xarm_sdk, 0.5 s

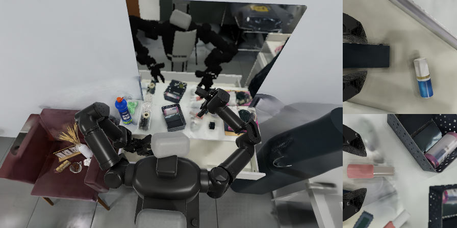R 539 -190 59, 12 32 -94, 94 -35 0, 64. L 269 133 -95, 20 -46 -87, -92 -40 0, 52. Camera -194 -28 1129, 55 3 -84, 7 -100 1
right.set_servo_cartesian([539.1, -189.5, 58.9, -179.9, -20.0, 69.7])
right.set_gripper_position(587)
left.set_servo_cartesian([268.7, 132.9, -95.3, 179.8, -29.7, -66.3])
left.set_gripper_position(481)

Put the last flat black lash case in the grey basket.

right.set_servo_cartesian([539.0, -189.5, 58.7, -179.9, -20.0, 69.8])
right.set_gripper_position(583)
left.set_servo_cartesian([269.9, 132.8, -97.2, 180.2, -29.8, -66.8])
left.set_gripper_position(494)
